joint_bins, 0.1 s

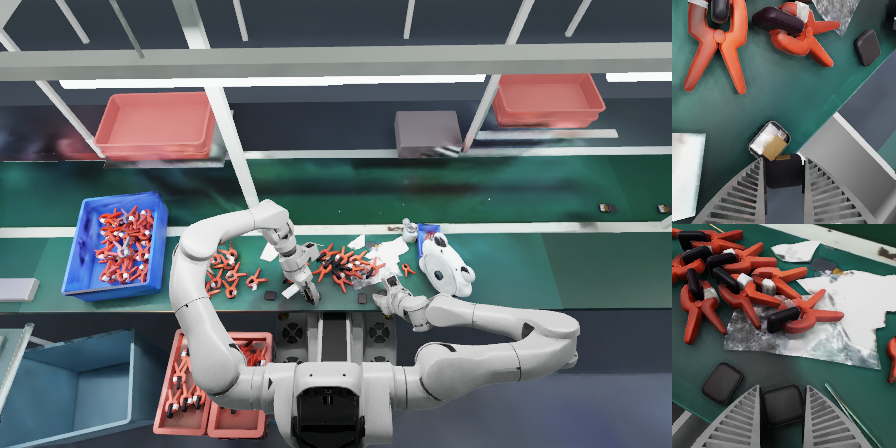R joints 33 -85 -162 -148 92 -21 -44, 364 -173 29, 45 21 -87, 43 -90 1, 41. L joints -18 30 129 -87 -123 65 -10, 344 81 42, -37 -26 -89, -55 -71 44, 36. Camera -85 -25 1367, 49 1 -87, 0 -100 -1

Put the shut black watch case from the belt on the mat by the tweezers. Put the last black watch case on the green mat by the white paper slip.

126 129 128 129 127 130 128 80 129 128 129 128 128 127 128 72
